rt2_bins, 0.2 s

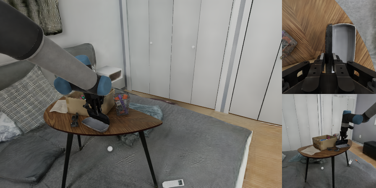R 668 -43 88, 20 -10 -97, -86 45 -23, 14. Camera -159 -383 566, 91 12 -40, 13 -99 -1

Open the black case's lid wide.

0 128 128 129 128 128 128 170
